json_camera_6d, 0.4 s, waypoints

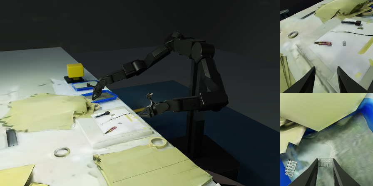R -385 45 2181, -50 84 22, -16 -34 93, 26. L 9 128 1600, -89 33 32, 29 -13 95, 40. Camera 819, 0 -94 -34
{"right": {"position": [-0.385, 0.045, 2.181], "rotation": [-0.852, -0.429, -0.301, -0.157, -0.339, 0.927], "gripper": 0.026}, "left": {"position": [0.009, 0.128, 1.600], "rotation": [-0.354, -0.935, -0.023, 0.288, -0.133, 0.948], "gripper": 0.040}}

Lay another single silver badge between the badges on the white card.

{"right": {"position": [-0.368, 0.013, 2.168], "rotation": [-0.851, -0.416, -0.320, -0.182, -0.338, 0.924], "gripper": 0.020}, "left": {"position": [0.009, 0.128, 1.600], "rotation": [-0.355, -0.935, -0.023, 0.288, -0.132, 0.949], "gripper": 0.041}}
